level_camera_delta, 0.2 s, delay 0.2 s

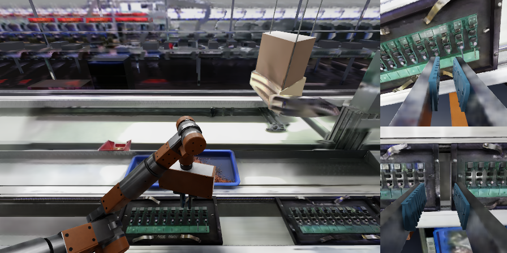R 680 496 347, 0 96 26, 100 0 1, 33. L -13 513 361, -1 100 -1, 97 1 -25, 14. Base. Camera 607, 0 53 85, 100 0 0

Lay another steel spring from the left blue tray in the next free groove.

R500500500500500500501 L445448551501532499499 B500500500
